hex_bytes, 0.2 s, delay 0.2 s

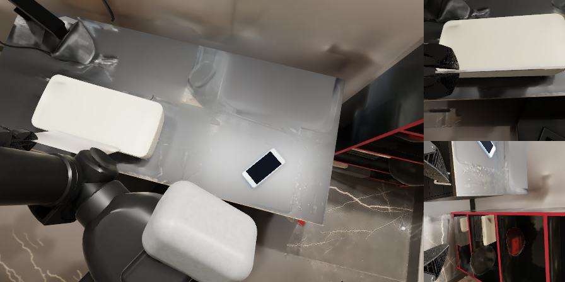R 415 894 -228, 30 59 75, 93 -2 -36, 92. L -515 823 179, 12 95 28, -30 30 -90, 4. Camera 1102, 0 98 21, 100 0 0

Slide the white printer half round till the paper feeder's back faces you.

8008008008008008000008008007F9800800800FFF
